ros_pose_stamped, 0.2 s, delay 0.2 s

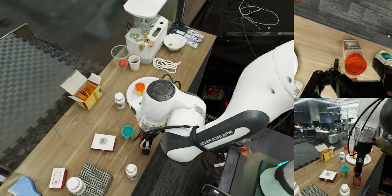R 523 135 98, 10 4 -99, -36 93 0, 67. Camera 372 400 851, 27 -48 -83, -87 -49 0
pose: {position: {x: 0.5233, y: 0.1354, z: 0.0984}, orientation: {x: -0.182, y: 0.982, z: 0.011, w: 0.051}}
gripper: {position: 0.0675}

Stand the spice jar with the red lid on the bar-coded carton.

pose: {position: {x: 0.5254, y: 0.1346, z: 0.0985}, orientation: {x: -0.182, y: 0.981, z: 0.012, w: 0.063}}
gripper: {position: 0.0640}
